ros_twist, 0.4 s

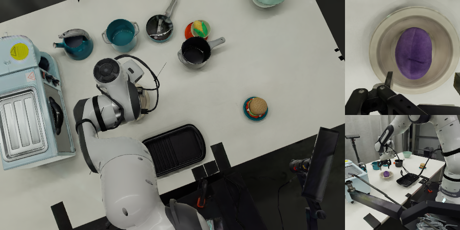R 643 -24 91, 2 1 -100, 44 90 1, 84. Camera 375 -92 1113, 12 -6 -99, -42 -91 0

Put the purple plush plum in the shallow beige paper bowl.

twist: {linear: {x: 0.001, y: 0.000, z: 0.048}, angular: {x: 0.01, y: 0.00, z: -0.01}}
gripper: {position: 0.087}
